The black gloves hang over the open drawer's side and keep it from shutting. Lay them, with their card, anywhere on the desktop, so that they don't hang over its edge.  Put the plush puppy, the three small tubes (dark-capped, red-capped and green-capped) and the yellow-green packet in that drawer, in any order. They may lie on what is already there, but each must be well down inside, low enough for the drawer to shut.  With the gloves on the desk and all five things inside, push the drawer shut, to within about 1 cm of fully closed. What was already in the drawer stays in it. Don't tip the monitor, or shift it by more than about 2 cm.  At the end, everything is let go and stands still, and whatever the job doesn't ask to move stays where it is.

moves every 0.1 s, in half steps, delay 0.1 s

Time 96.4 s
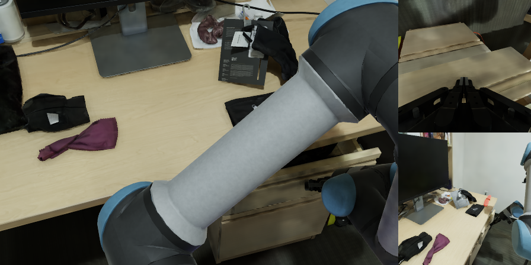C551 R563752415457577547410463477001

R487506533510502508499
R488506531507502508499
R488506531506502506499
R491506520
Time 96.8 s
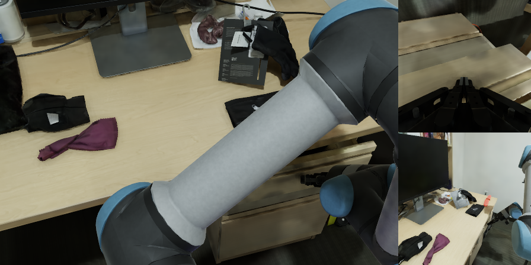C551 R561753420454572552411460477001

R492506519505502504499
R492506519505502504499
R490506522505502504499
R491504520505502504499
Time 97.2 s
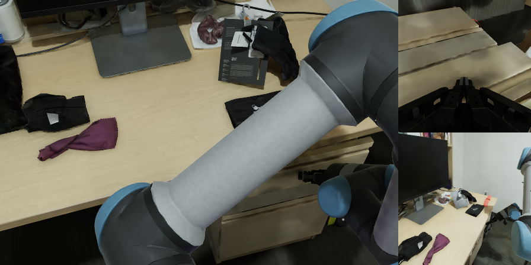C551 R560753423453570554412459477001

R491504517
R493504516502502503499
R493504516502502503499
R493504516
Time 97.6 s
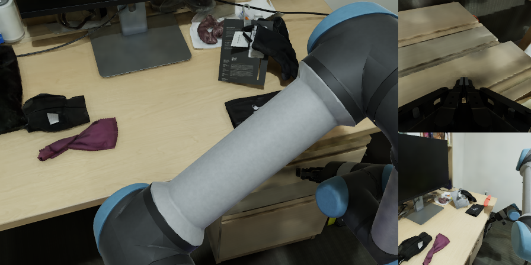C551 R559754426453568556412458477001

R494504513504500502499
R494504513
R495504510504500502499
R495504510
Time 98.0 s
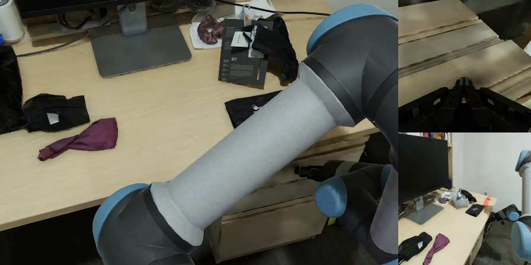C551 R559754428452566558413457477001

R495504508
R495504508501502502499
R495504508
R495504508
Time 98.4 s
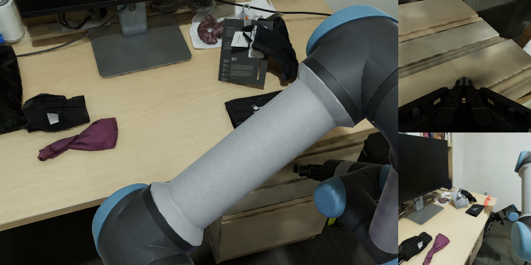C551 R558754429452565559413456478001

R495502508
R495502508501500502499
R495502508
R495504508
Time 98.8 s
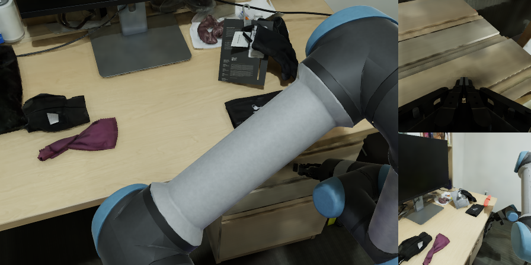C551 R558754430452565559413456478001

R495504508501500502499
R493504509
R493502509504500502499
R495502508
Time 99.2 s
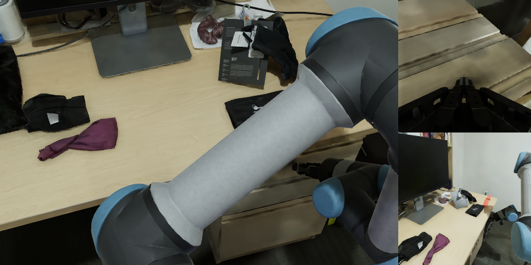C551 R558754431452564560413455478001

R496502505
R498504501
R498504501
R497502502
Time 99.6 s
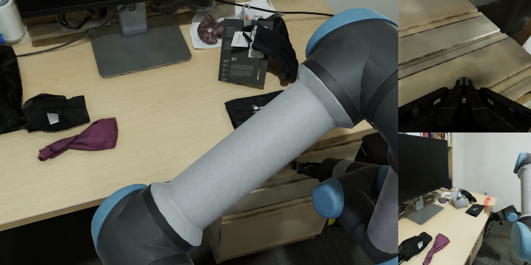C551 R558755431451563561414455477001

hold
hold
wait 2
R499492487500500500540
R501484474500500500540
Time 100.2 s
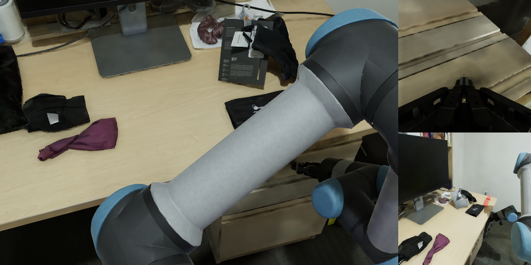C551 R557755431451563561414455477001

R501466448500500500540
R504452430500500500540
R506442417499500498540
R508442416499502498540
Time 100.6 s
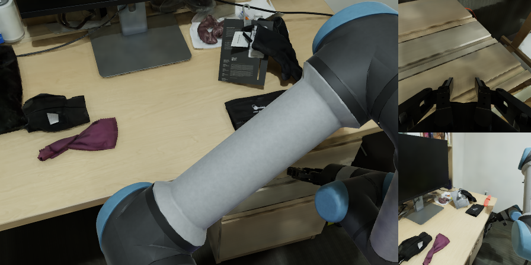C551 R557749422451563560414455477046

R506462445499502498533
R506482475500502500520
R505496497500500500507
R503498498
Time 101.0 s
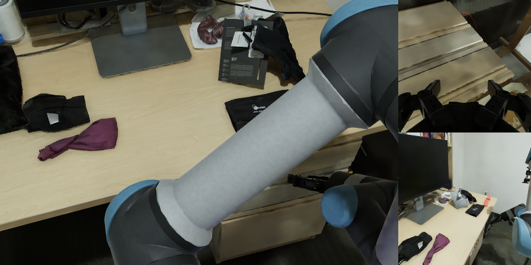C551 R557743414451563561414455478085

R503498498
R506498499
R503498498
hold
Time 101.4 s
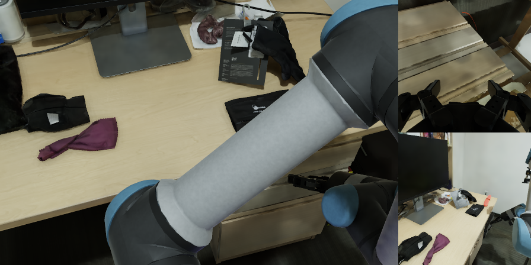C551 R557743413451563561414455478085

hold
hold
hold
hold
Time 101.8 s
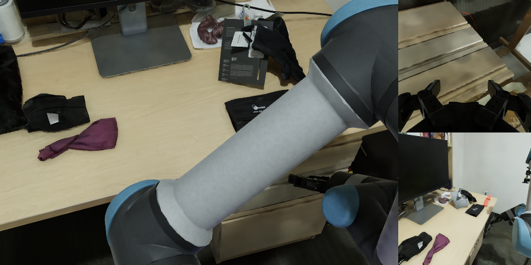C551 R558743413451563561414455478085

hold
hold
hold
hold
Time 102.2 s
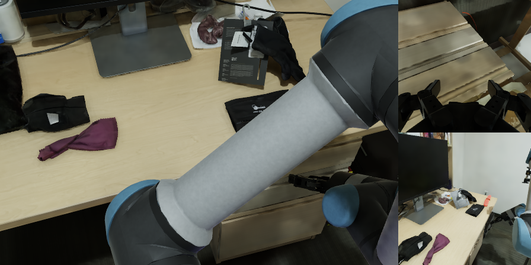C551 R558743413451563561414455478085

hold
hold
hold
hold
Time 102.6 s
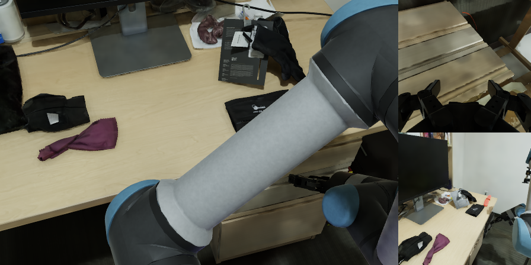C551 R558743413451563561414455478085

done
